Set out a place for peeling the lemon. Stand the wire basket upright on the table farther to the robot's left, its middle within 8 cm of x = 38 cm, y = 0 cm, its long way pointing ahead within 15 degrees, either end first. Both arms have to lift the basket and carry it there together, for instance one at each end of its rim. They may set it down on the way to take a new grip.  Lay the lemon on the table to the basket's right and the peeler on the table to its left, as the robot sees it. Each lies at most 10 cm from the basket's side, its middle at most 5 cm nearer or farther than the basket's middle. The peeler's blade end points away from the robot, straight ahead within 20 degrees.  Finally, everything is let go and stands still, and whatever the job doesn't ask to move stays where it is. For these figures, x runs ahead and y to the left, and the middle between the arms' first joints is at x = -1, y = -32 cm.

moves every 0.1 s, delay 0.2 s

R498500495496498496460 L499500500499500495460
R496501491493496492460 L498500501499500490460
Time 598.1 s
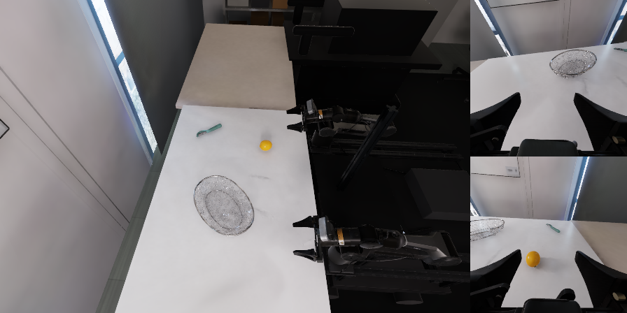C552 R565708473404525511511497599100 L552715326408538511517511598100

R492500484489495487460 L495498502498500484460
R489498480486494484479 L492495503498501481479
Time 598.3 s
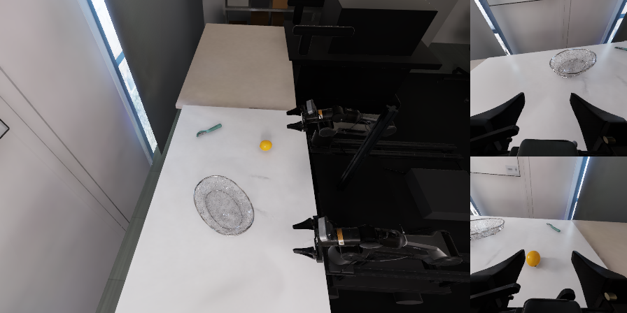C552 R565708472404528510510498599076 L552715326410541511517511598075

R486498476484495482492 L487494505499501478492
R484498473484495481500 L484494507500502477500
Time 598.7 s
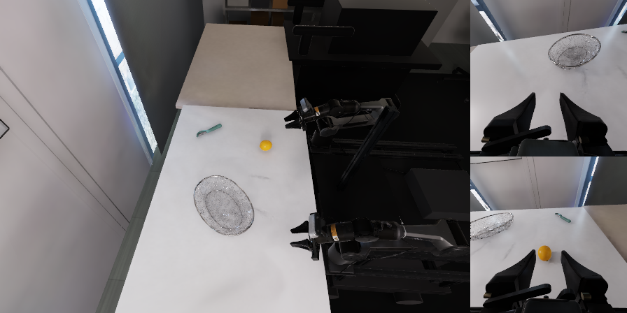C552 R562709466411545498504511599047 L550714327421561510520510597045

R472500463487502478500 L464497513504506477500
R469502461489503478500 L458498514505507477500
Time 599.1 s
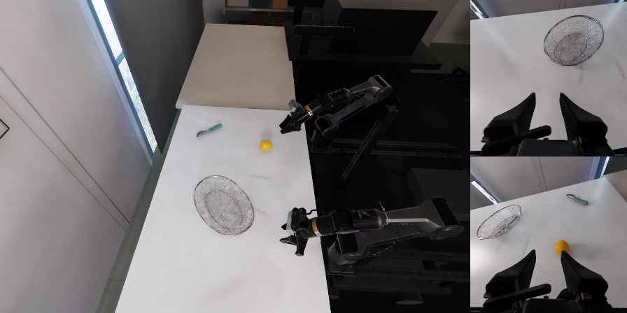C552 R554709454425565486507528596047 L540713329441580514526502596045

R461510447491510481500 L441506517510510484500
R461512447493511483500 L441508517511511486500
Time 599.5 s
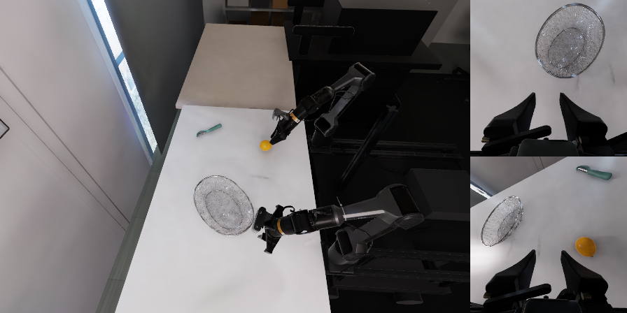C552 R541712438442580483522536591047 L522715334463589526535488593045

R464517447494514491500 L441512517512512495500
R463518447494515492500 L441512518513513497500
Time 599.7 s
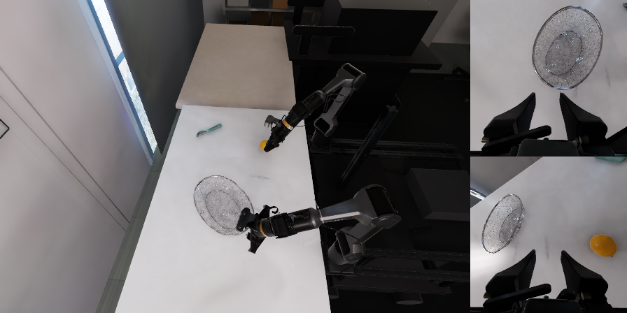C552 R535714428447583484532537587047 L511718336470590533539480590045

R463518447493517494500 L441512519514514500500
R463517448493519496500 L442511519514515503500
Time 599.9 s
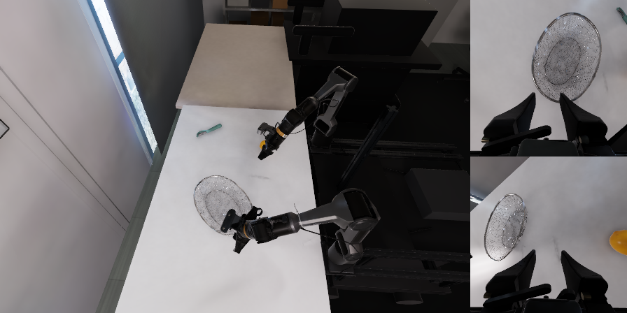C552 R529717419450585484541539583047 L501720338474588540544474586045

R464516450492519497500 L446508520514515506500
R464515453491520498500 L450506520514516508500
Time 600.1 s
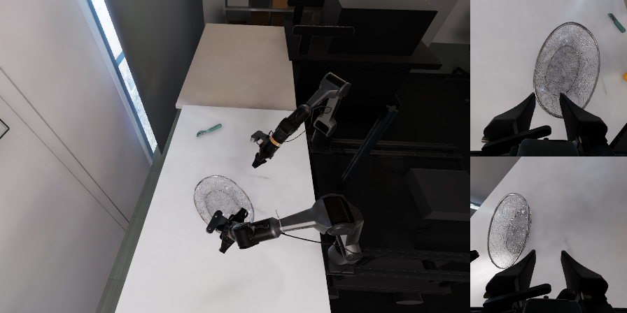C552 R522721410452586485550540577047 L490723341478585547550468581045

R470511463492517500500 L462502517512514507500
R476508472493514501500 L472499515510512507500
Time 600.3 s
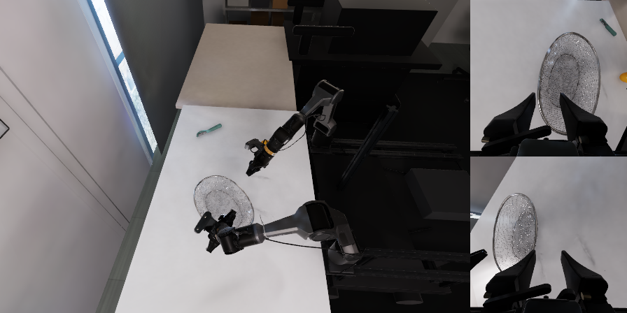C552 R516723401452587486558544568047 L481726343479581555557465574045

R486504486497508501500 L486496510506507504500
R493502495500504500500 L494495507504504502500
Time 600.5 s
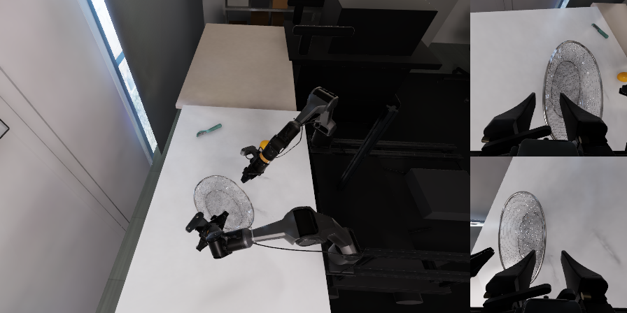C552 R511726394451586486565547560047 L474728345480577561563463568045

R497501500 L499495505503502501500
R498501501 L500495504503501501500
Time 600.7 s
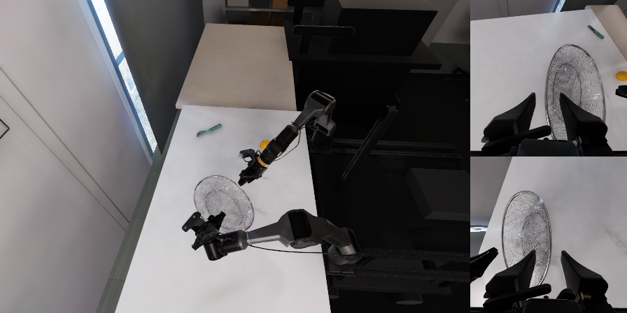C552 R509726392450585486567549556047 L472728346480575563566463565045

L500496504
L500496504
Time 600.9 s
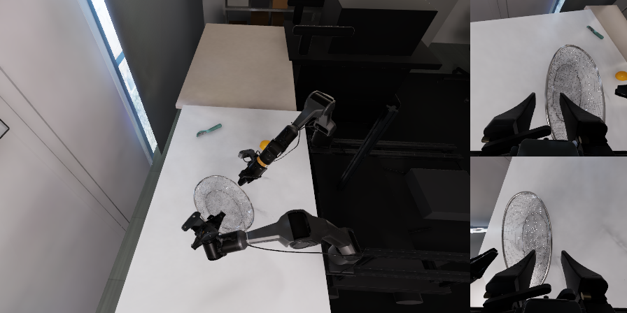C552 R509726392450585487568549555047 L472728347480575564567463564045

L500498503
L501499502
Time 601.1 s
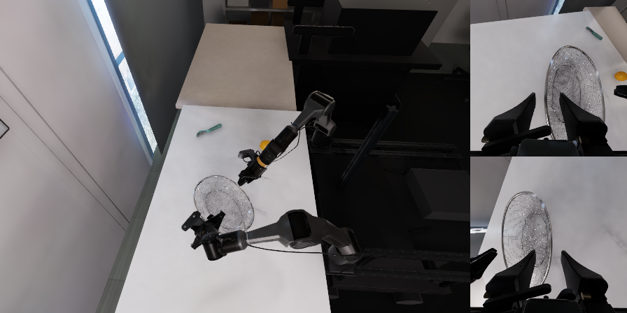C552 R509726392450586487568548555047 L471727347480574564567462564045

L501499501
hold
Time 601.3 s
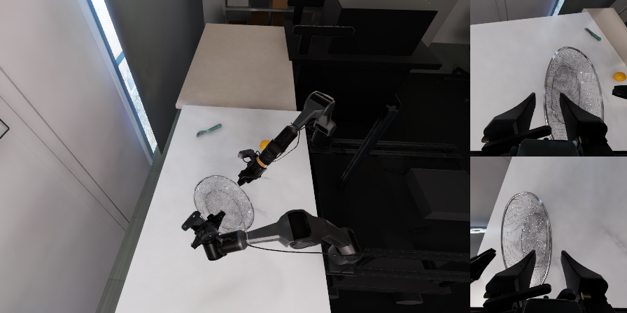C552 R509727392450586488568548556047 L471727348480573565567462563045

hold
hold
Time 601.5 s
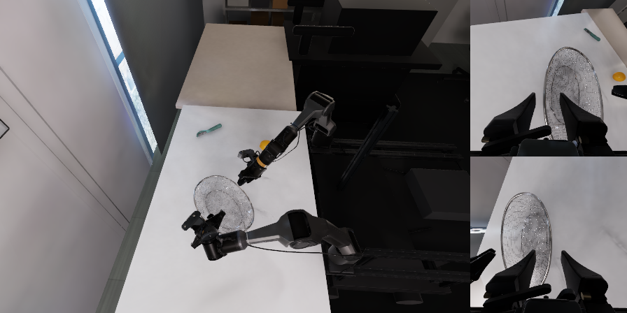C552 R509727392450586488568548556047 L471727348480573566568462563045

R495509498 L501511502
R490519497501500501500 L501521504
R488525495 L501528505500499500500
R487526493500500502500 L500531507
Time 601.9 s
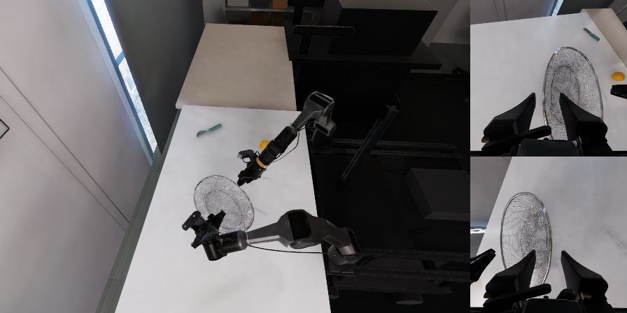C552 R508729392450586489568547556047 L473728348482572566568461562045

R489519493 L499525506
R491513494 L499519507
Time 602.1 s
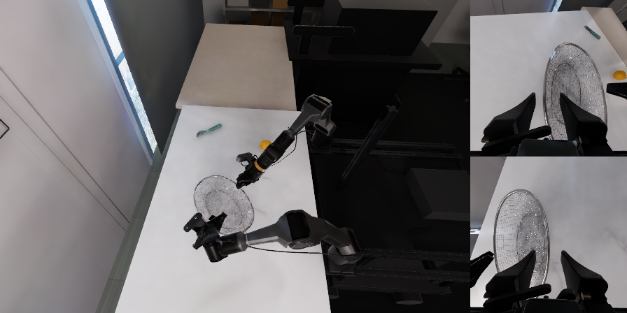C552 R507733392450586490568546557047 L473732348481572566567460562045

R494505496 L499511506
R496501496 L499507504
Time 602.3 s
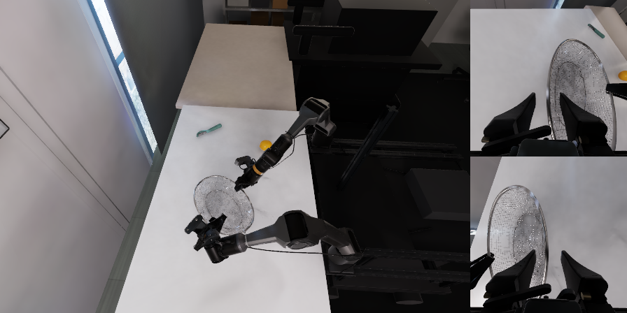C552 R505738391450586491568546557047 L473736349480572566567461563045

R497498497 L499504503
R497498497 L499504502
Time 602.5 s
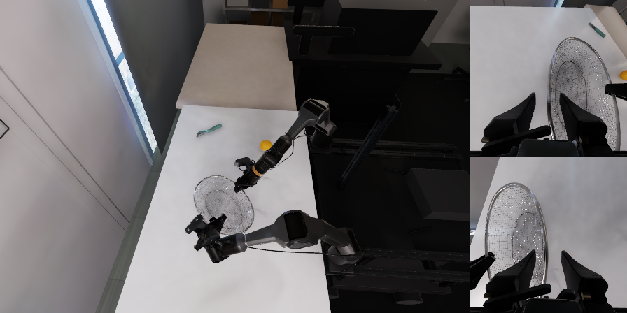C552 R505738391450586491568546557047 L473737349480572566567461563045

R497498498 L499504502
R497498498 L499503502
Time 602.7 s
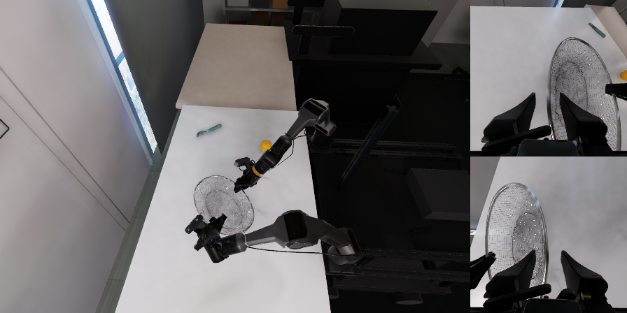C552 R505738391449586491568546557047 L473737349480572566567461563045

R498499498 L500503502
L500502502
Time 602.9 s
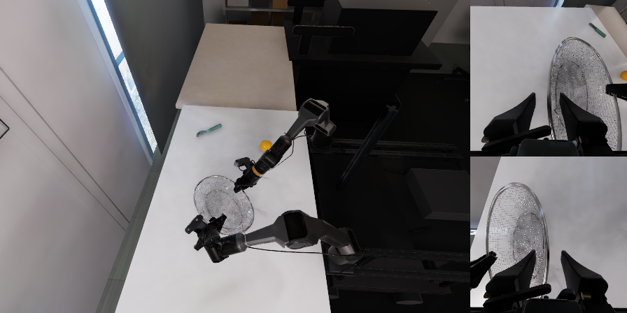C552 R504738390449586490568547557047 L472737349480572566567461563045

hold
hold
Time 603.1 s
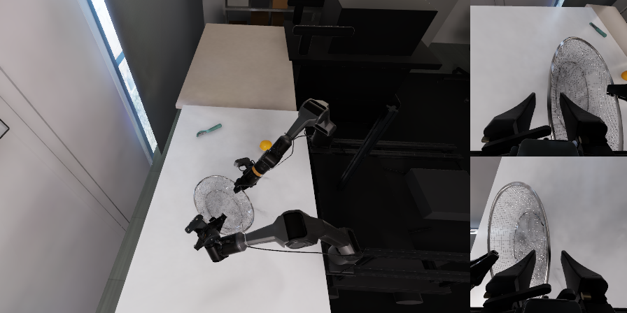C552 R504738390449585489567548557047 L472738350480573566567461563045

hold
hold
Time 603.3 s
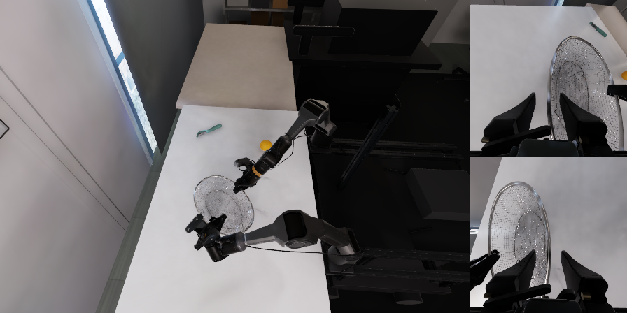C552 R504738390449585489567548557047 L472738350480573566567461563045

R499500501500500500460 L500500500500499500460
R500500501501500500460 L500500500500499500460
R500500501501500500469 L500499500500499500471
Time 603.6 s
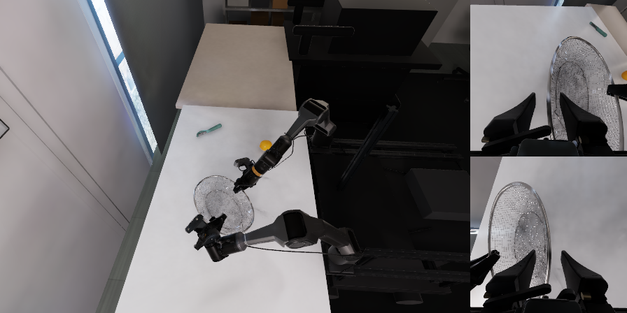C552 R504738390449585489567548557039 L472738350480573566567461563037

R500500500500500500489 L500498500500500501490
R500499501501499500494 L501499498499502502495
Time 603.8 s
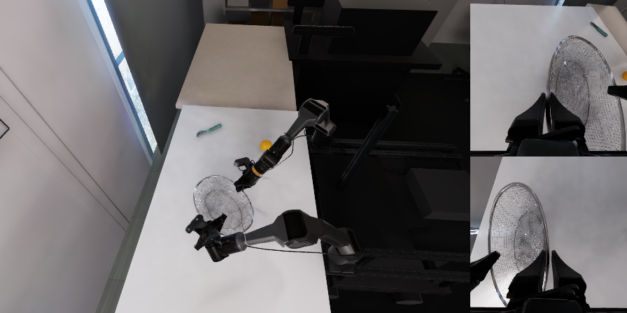C552 R504738390449585489567548556009 L472738350479573566566461564008

R500498501501499500495 L502499498499502502495
R500488501501499500495 L502489499499503502495
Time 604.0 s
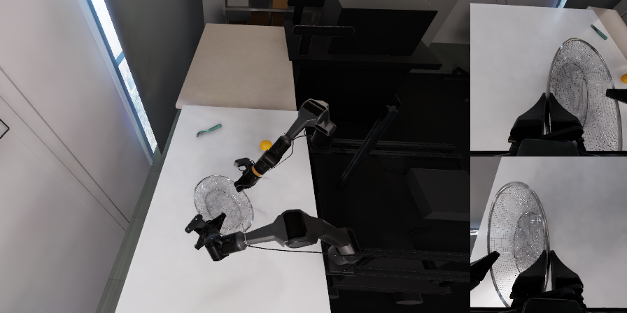C552 R504738390449585489568548556007 L472738351479572566565460565006

R500478501 L502479499499503501495
R500468501 L501468500
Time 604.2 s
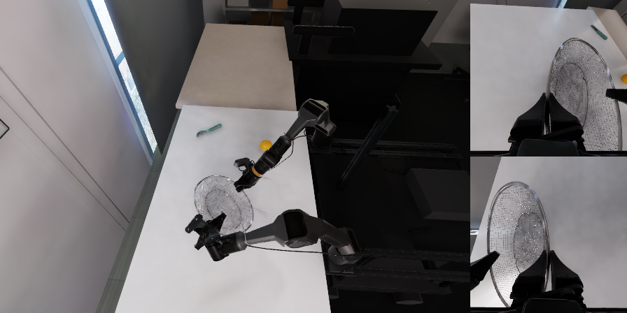C552 R504738390449585489568548556007 L472738351479572566565460565005

R500459501 L501460500
R500467501 L502468499
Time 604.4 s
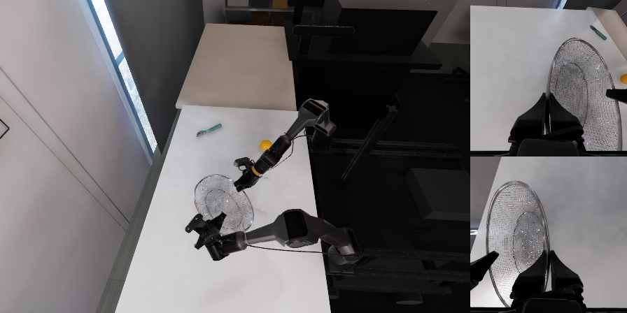C552 R504736390450586490568547556007 L472736351479572566565460565005

R500479501 L502479499
R500489500 L502490499
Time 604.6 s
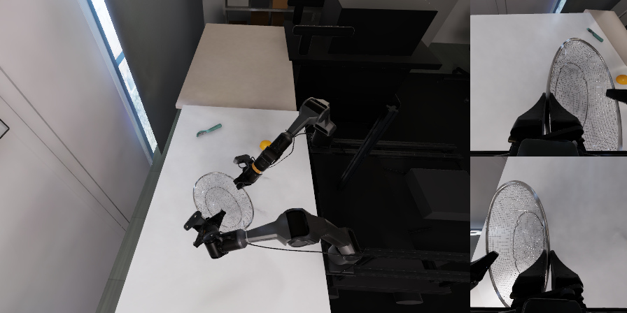C552 R504730390450586490568547556007 L472730351479572566565460564005

R500492500 L502494498
R500492500 L502494499
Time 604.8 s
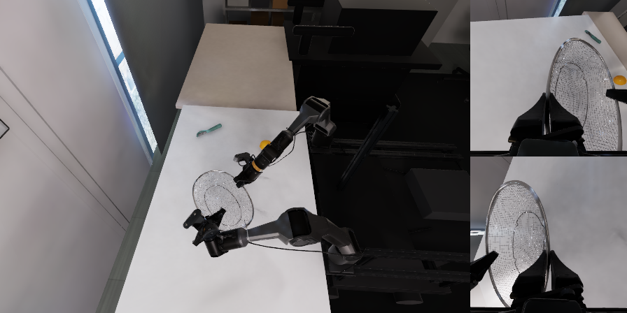C552 R504729390450586490568547556007 L472729351479572566565460564005

R500492500 L502493499
R499493501 L502494499
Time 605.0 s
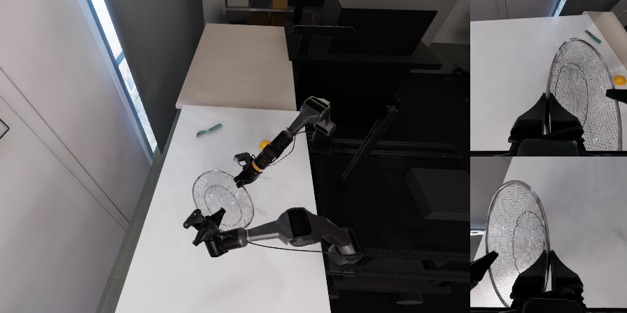C552 R504729390450586490569547556007 L472729351479572566565460564005

R499494501 L502496499
R499496500 L502498499
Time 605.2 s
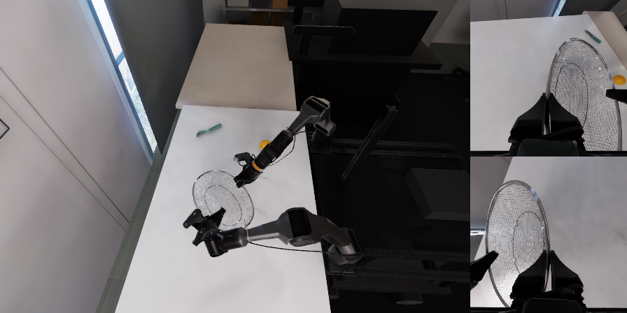C552 R504728390450586490569547556007 L472728351479572566566461564005

R499498500
hold
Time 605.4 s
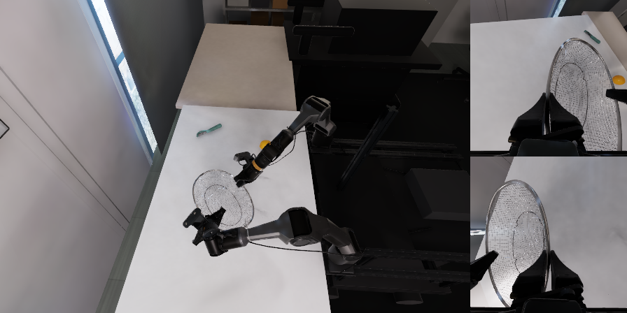C552 R504728390450586490568547556007 L472727351479572566566461564005

hold
hold
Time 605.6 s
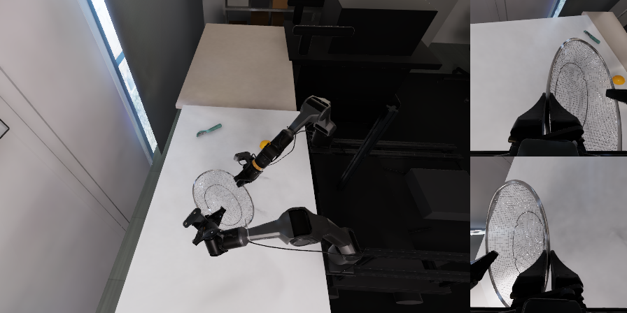C552 R504728390450586490568547556007 L472727351479572566566461564005

hold
R500499496500496501506 L507501491500497501506
R501500492500492501500 L512501483500494501500
R503500485500487501500 L521502471500489501500
R504501479499486500500 L527504464500484500500
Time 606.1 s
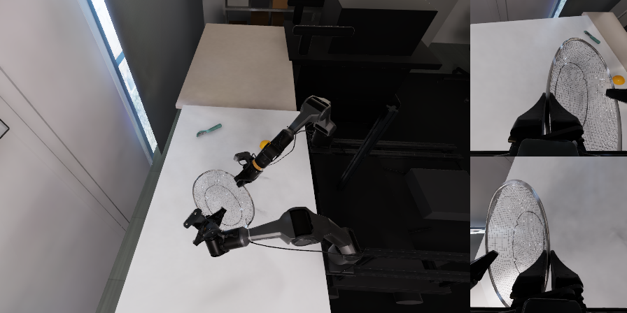C552 R504727389450586488566547558007 L473726349478572565565461565006

R505502474499483499500 L533505458500480500500
R504502471499482499500 L535505454500478500500
